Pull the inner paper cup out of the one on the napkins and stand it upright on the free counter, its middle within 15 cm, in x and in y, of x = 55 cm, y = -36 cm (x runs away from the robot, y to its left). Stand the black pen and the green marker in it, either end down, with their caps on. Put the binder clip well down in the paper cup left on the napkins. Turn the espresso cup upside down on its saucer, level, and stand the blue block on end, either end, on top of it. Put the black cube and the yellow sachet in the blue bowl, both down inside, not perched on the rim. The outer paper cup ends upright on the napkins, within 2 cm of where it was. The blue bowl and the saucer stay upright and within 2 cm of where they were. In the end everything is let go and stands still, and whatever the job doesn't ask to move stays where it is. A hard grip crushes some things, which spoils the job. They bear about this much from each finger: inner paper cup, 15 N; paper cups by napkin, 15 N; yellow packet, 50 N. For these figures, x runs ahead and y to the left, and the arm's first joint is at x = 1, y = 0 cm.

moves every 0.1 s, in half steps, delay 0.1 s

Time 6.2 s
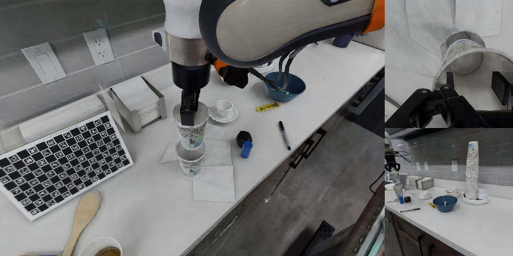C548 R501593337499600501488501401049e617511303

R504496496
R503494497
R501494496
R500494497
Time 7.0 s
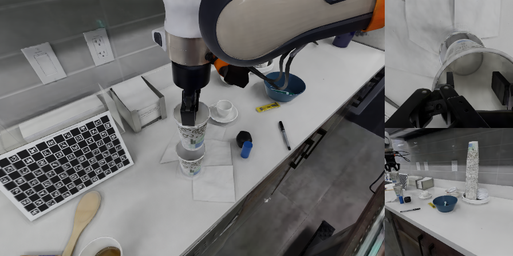C548 R501592337500600500488500401049e617511304

hold
R508500518e503498505
R528504565500502500500e511496518
R562508638500506500500e522494536
R609516718500508500500e537490552
R597516683500506500500e534490543
R638520717500506500500e548486548
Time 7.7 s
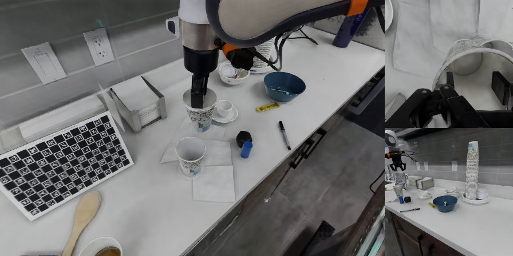C548 R509593356501600501486501401049e619511308

R683526739499508501500e561484552
R647522680499506504500e553484537
R705526712499510504500e567482542
R759528721499510507500e583480542
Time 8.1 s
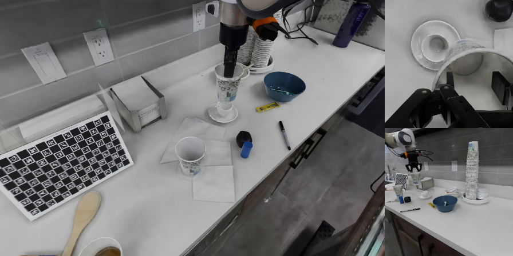C548 R537596395504600500481501402049e627510318

R703524660499508507500e568482526
R760526668499510507500e581480527
R800528653500512508500e589478521
R727522603500508508500e570482509
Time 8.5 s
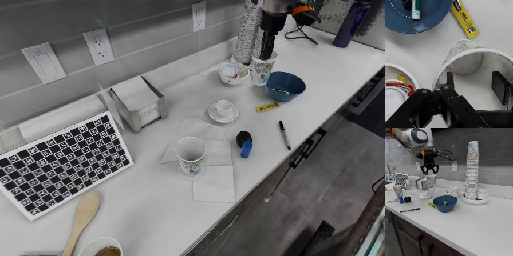C548 R572598421505600500476501403049e636508324

R767524594500510508500e578480506
R782524569502510510500e581480497
R706520542502508510500e560484492
R721522529503508511500e562484488
